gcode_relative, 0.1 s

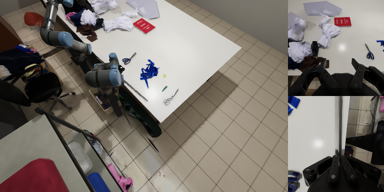R 216 -257 28, 1 -13 -99, -100 -8 0, 3. L 374 365 436, 48 0 -88, 1 -100 0, 88. Camera -187 -1091 1300, 31 32 -89, 74 -67 2

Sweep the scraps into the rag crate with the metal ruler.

T1 G91 G1 X0.0 Y0.0 Z0.0 A0.0 B0.0 C0.0 S0.2
